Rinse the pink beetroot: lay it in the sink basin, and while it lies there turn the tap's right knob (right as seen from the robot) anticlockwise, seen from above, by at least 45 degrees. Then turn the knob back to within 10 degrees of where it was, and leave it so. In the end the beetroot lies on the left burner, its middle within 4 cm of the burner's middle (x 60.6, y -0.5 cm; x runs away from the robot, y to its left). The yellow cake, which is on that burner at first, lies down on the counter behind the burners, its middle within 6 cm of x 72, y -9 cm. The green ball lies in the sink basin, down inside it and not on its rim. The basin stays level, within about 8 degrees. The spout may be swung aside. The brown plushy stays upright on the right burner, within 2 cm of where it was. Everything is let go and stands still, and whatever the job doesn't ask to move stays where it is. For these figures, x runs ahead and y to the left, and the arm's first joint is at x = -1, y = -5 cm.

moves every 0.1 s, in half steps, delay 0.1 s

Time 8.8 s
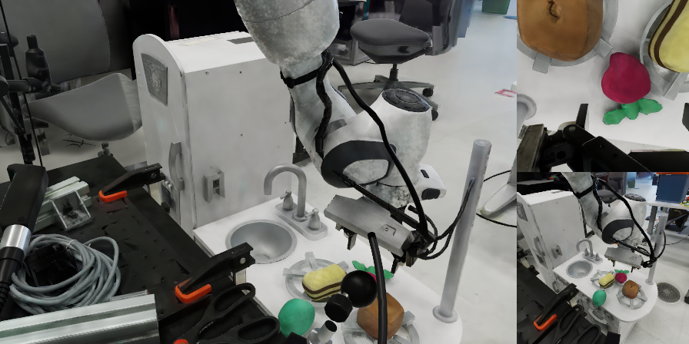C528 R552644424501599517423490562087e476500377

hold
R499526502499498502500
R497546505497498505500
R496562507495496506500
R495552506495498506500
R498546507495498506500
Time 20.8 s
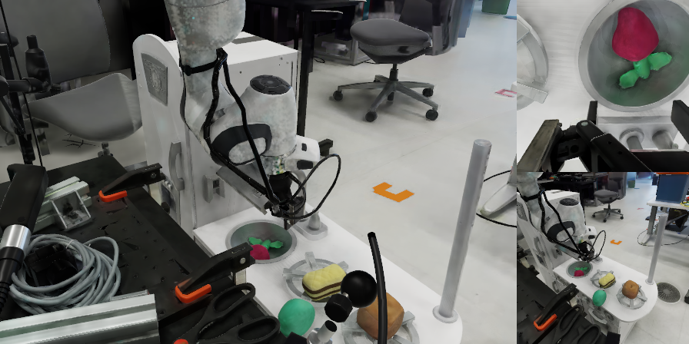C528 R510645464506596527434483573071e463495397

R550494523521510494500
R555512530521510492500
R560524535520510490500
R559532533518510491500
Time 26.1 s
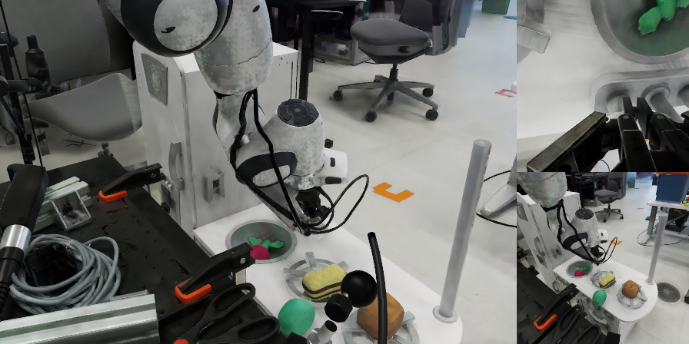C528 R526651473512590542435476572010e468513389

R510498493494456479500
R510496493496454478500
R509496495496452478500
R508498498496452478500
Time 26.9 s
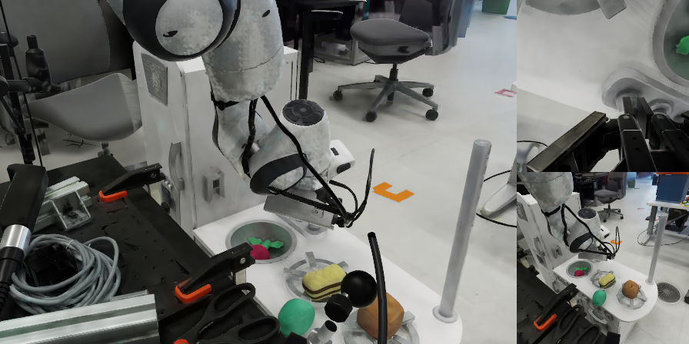C528 R529650470513591540407498536010e470513386

R508500506496454480500
R508502506496452480500
R509502508496452480500
R509504510497458484500
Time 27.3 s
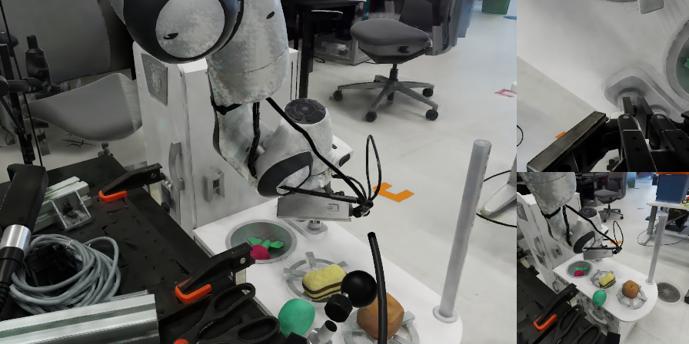C528 R531650469514591540401509513010e472513384

R509506510499466488500
R508506512502478491500
R508508514503488495500
R506508515503492497500
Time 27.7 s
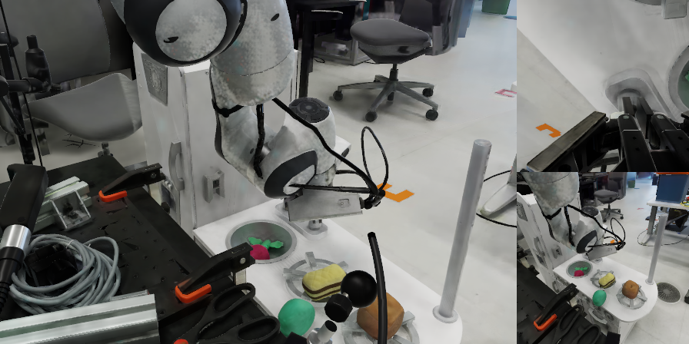C528 R531649468513591540401515498010e473513382

R504510515504494499500
R504510515
R506510515
R508508512
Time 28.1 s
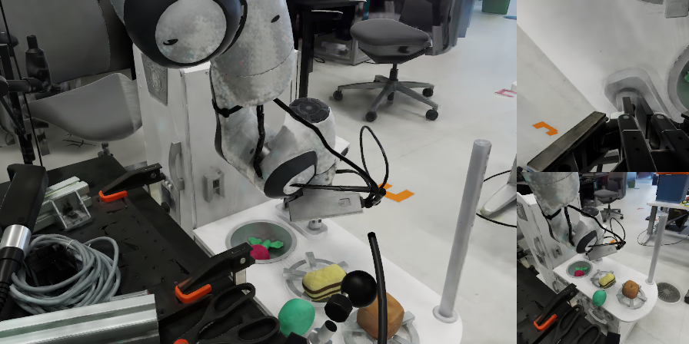C528 R531649469512590541401515496010e473514382

R509506508
R506504505
R503502503
hold
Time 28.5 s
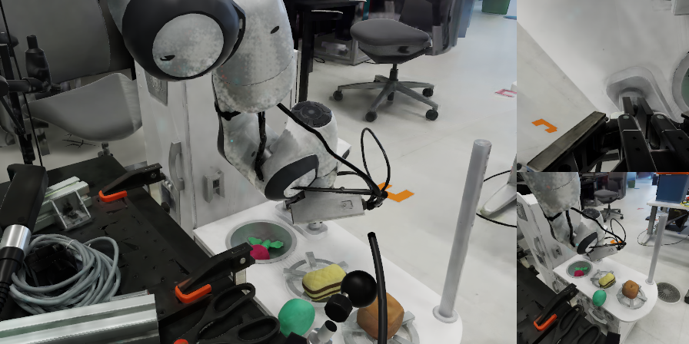C528 R532650470512590542401516495010e472516381

hold
hold
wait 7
R496498499502516506500
R491498498504530513500
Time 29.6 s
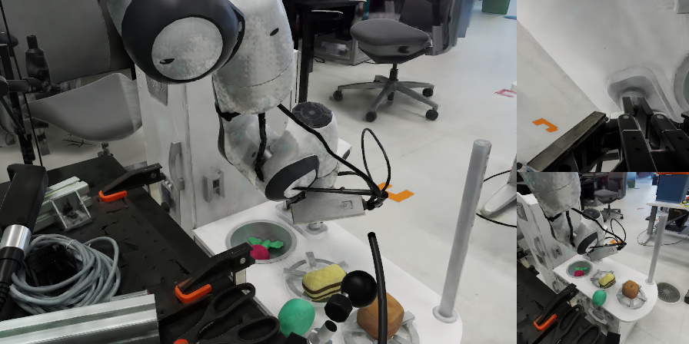C528 R532650470513590542401516496010e472517381

R487498499506544519500
R485496500507552523500
R485494500507554523500
R487494498507556523500
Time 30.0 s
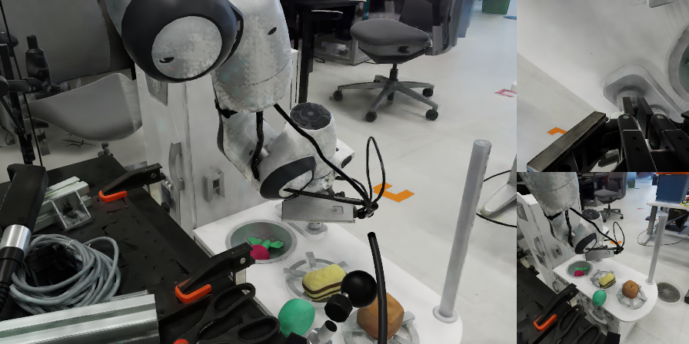C528 R531651471511590543401506514010e472517382

R491492496504556522500
R490492495504556522500
R491490496504556522500
R491490496506556521500
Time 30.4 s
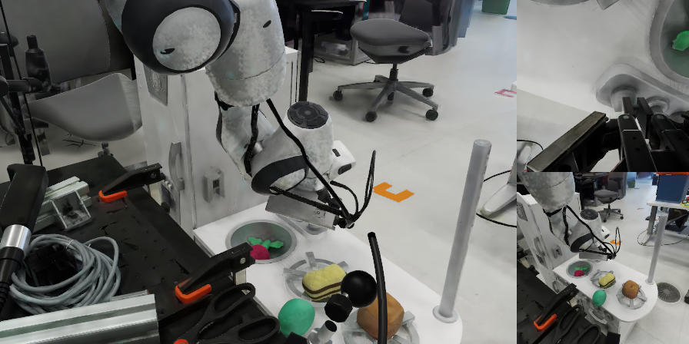C528 R529651472510590543408492539010e470516385

R491492496506556521500
R491492496506556521500
R493492496503552518500
R493492496503546516500
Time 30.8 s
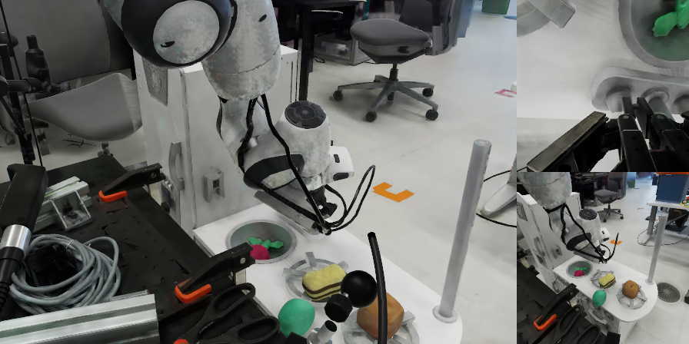C528 R527651473510590543423480560010e469515387

R494492495501536510500
R496492493500528506500
R498492492499520504500
R497492490498514501500
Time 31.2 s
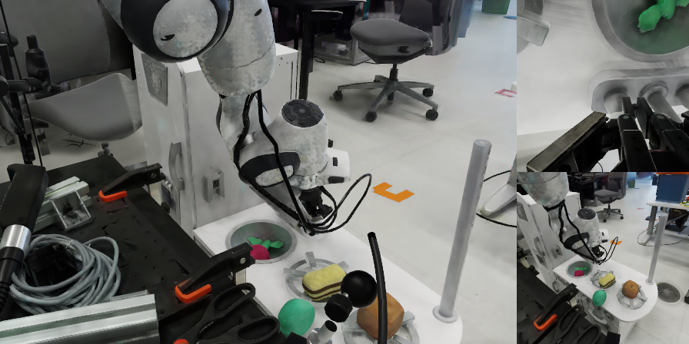C528 R527651474511590543434474571010e468514389

R499492490498510501500
R499492490499508498500
R499494490499508498500
R499494490498506499500
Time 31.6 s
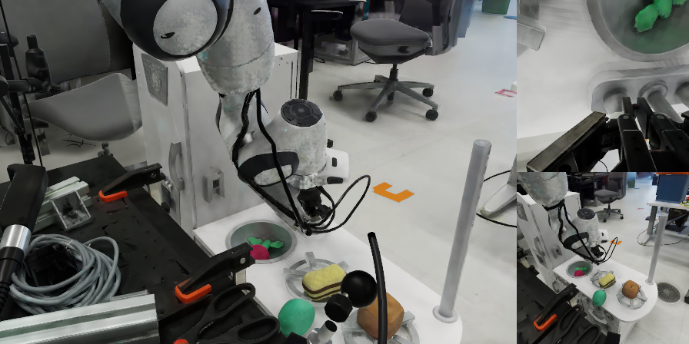C528 R526651474511590543437473573010e468514389

R502496491
R503496495
R503498497
hold
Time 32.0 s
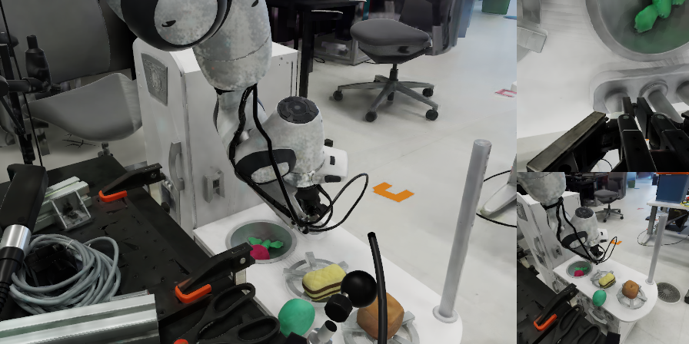C528 R526650473512590542438474574010e467512390

hold
hold
hold
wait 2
R493484481502500499540
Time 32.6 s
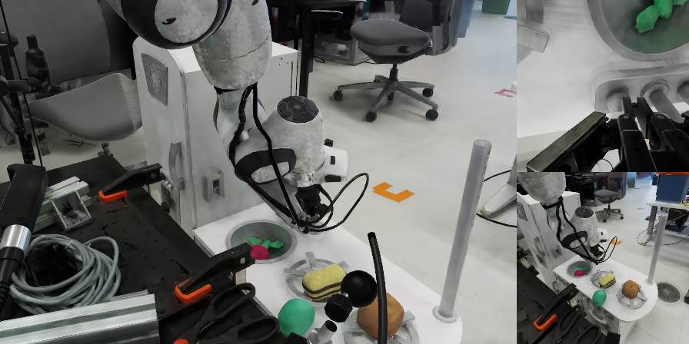C528 R526650473513590541438475574010e468511390

R485466463502500499540
R483446434494504502540
R483428413488508503540
R488428401483510505540
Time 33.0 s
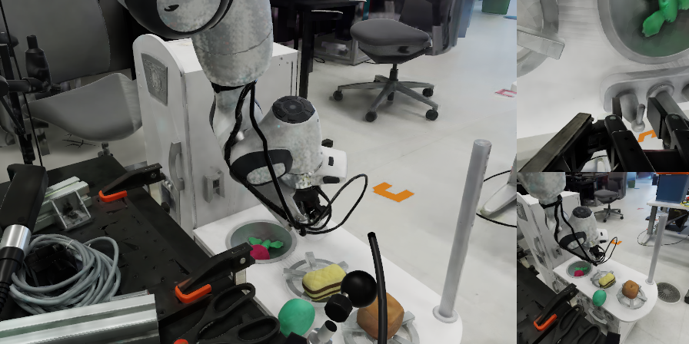C528 R526648467515590540440476576034e469507389

R490436395479512506539
R489452403479512506530
R487466404479512508522
R483476407479512508513
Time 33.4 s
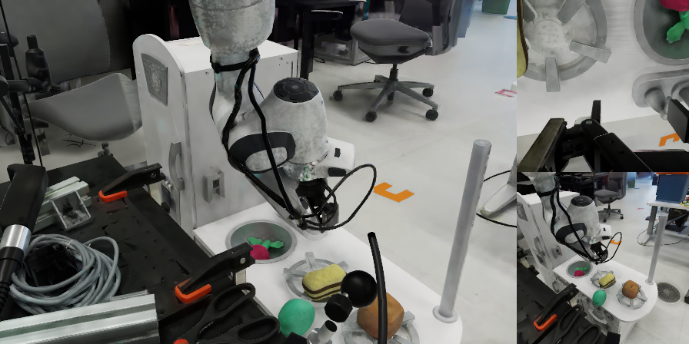C528 R528640452517594531446483582069e469493388

R483484413480512510500
R485486411478510511500
R484486417481510512500
R485486425482508511500
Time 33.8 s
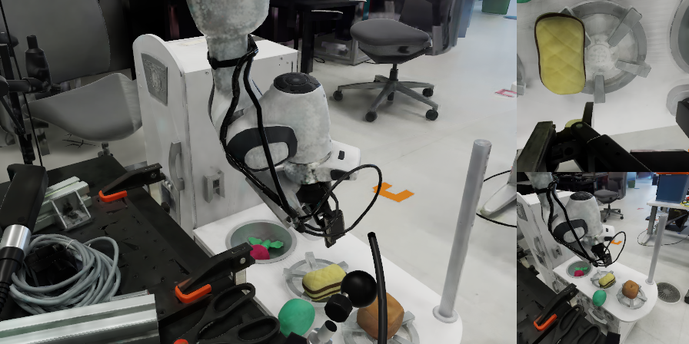C528 R529638438518596520452491587078e467486390

R482488445486506510500
R483490455488506510500
R482492466490504509500
R481494472492504509500
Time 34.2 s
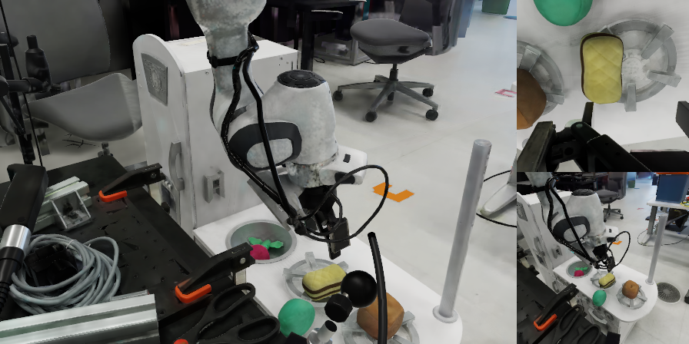C528 R529637428517598512457496590078e466483391

R481494478493502510500
R482494482495502510500
R483494486495500510500
R484496488496500509500
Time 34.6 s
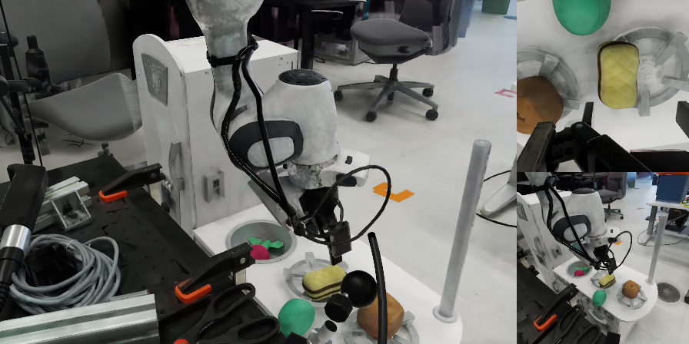C528 R529637423516598508459499591078e465481392

R484496488496500509500
R483498490496500507500
R484498496496500507500
R482498503498500509500
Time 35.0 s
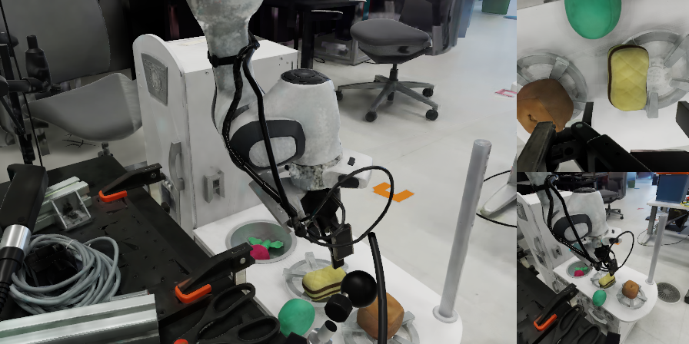C528 R530636420516598506460501592078e464480392

R481498507498500509500
R482498509498498509500
R483498507498498509500
R488498508500498506500
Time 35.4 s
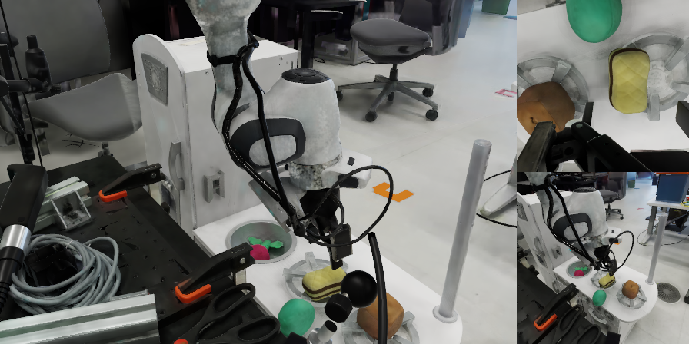C528 R529636420515599505460501592078e464480392

R493498504
hold
hold
hold
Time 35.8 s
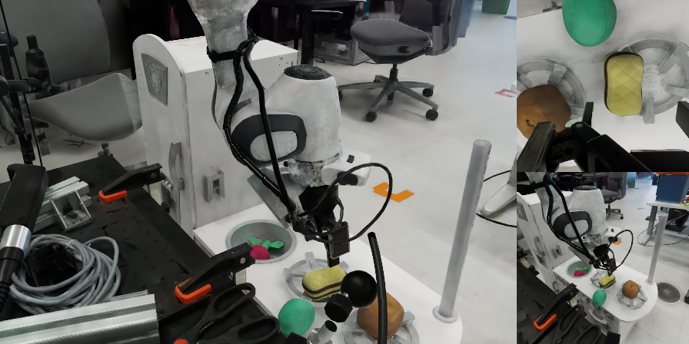C528 R527636421512599505460500591078e464479392

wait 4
R505530503
R507554504
R512572505
R515568508
R520568511
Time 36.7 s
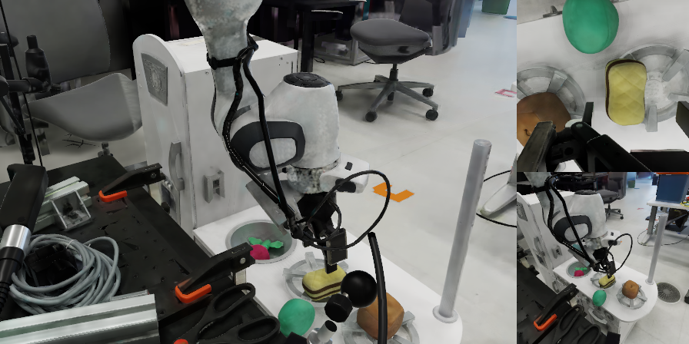C528 R526640420511599504459501591078e464482393

R523562514
R523556516
R521552515
R519548515
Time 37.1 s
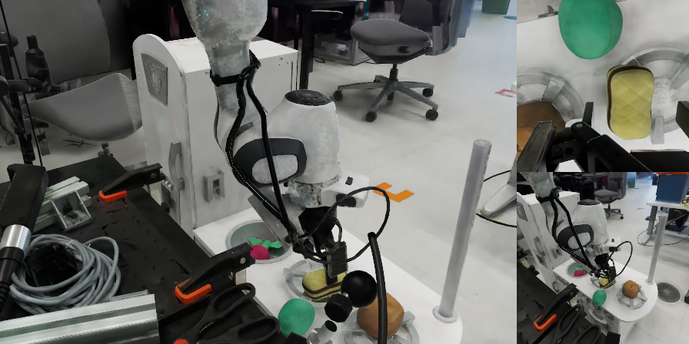C528 R527646420511599504459501591078e465488393

R518544513
R517542514
R516540512
R516540512
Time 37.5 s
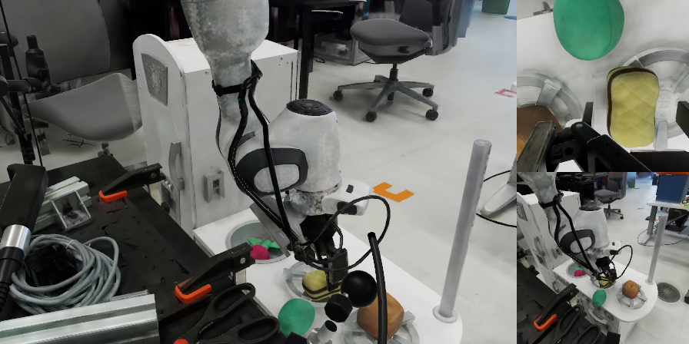C528 R528650420512599504459501591078e466492394

R514534511
R514528511
R512524511
R512520511
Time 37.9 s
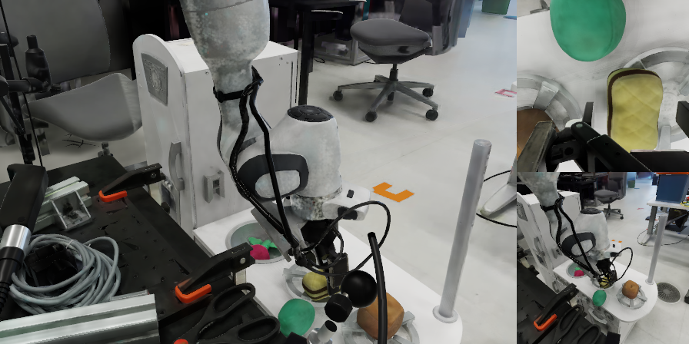C528 R529652420512599504459501591078e466495394

R511518509
R509518510
R508518506
R506514505
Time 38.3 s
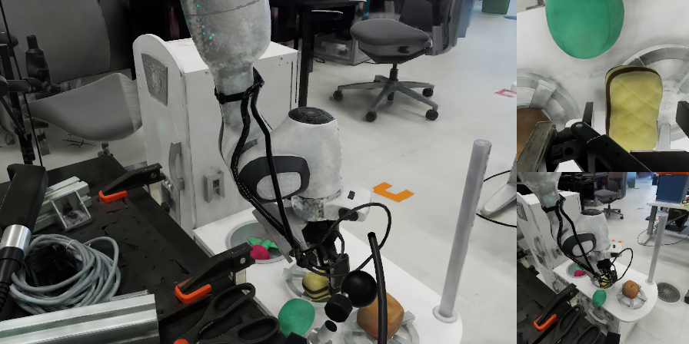C528 R529653421512599505459500591078e466496393

R505508503
R502502501
hold
hold
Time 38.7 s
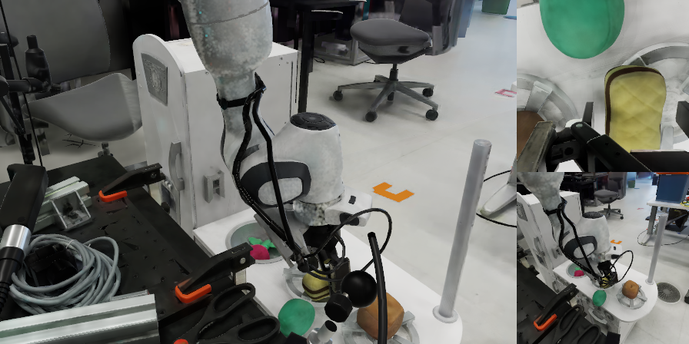C528 R530655422512599506460500592078e466498393

hold
hold
R499496498
R499496498
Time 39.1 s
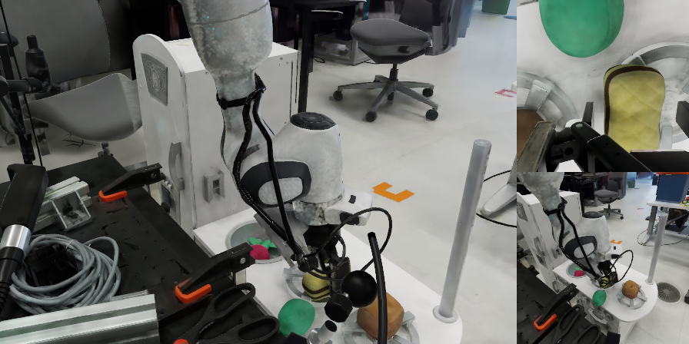C528 R530655422512599506459500591078e466498393

R499496498
R499496498
R498496499
R498496499500500500460
R498496499500500500460
R498496499500500500460
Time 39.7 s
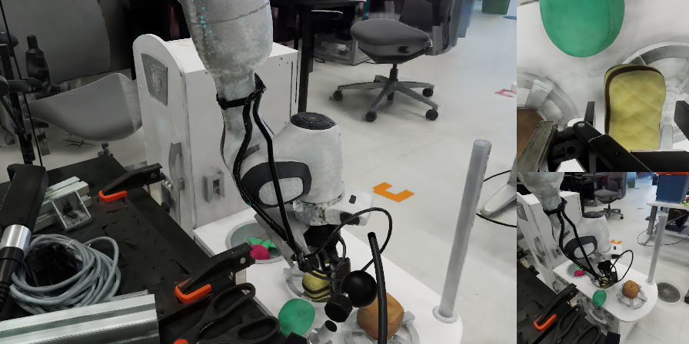C528 R530655422512599506459500591071e467498393

R498496499500500500460
R498496499500500500460
R498496499500500500460
R498498499500500500460
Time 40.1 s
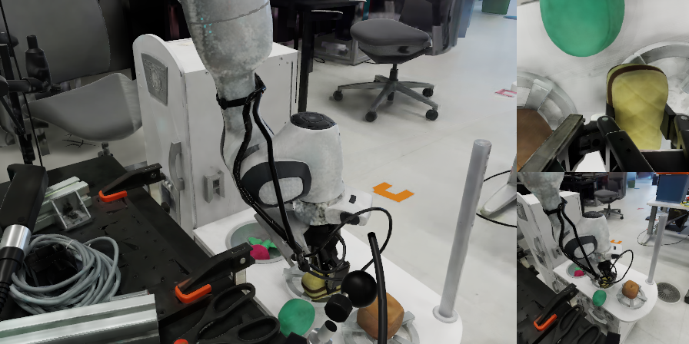C528 R530655422512599506459500591041e467498393

R498498501500500500460
R500500500500500500460
hold
hold
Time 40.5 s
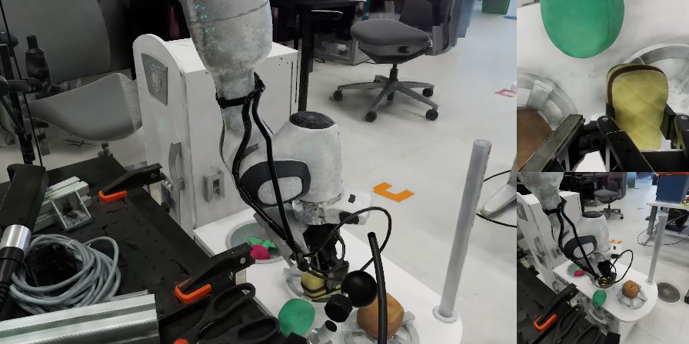C528 R530654422512599506459500591041e467497393

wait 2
R501474498
R500446494
R527438500499492498490
R552440508497484497490
R572450512496478495490
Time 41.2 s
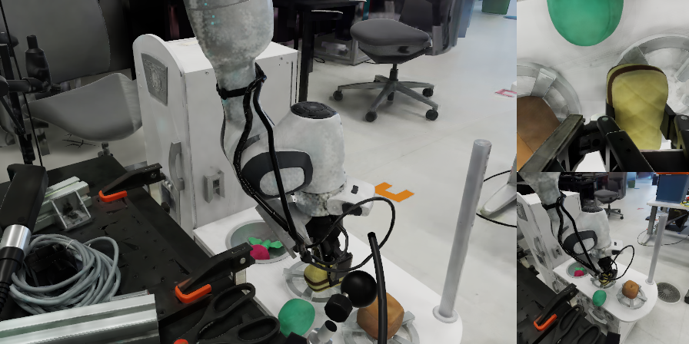C528 R532649422514599506458500591041e467494392

R558472506495480497490
R565496510493478498490
R575514516493474498490
R591524519493470496490
